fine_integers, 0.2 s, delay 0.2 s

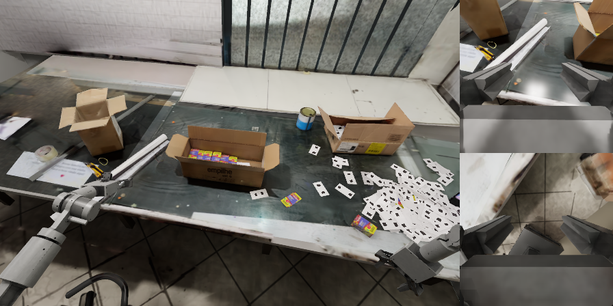R 330 -571 124, -1 0 -100, -85 -53 1, 74. L 688 488 212, 73 1 -68, 1 -100 0, 74. Base. Camera 106 2 1007, 69 0 -73, 1 -100 0
33013,-57107,12379,27486,-15152,-188,7420,68820,48849,21220,-28758,-94,-12549,7403,0,0,0

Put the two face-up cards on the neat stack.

32999,-57100,12374,27483,-15155,-197,7420,68803,48867,21209,-28759,-91,-12552,7403,1908,438,331
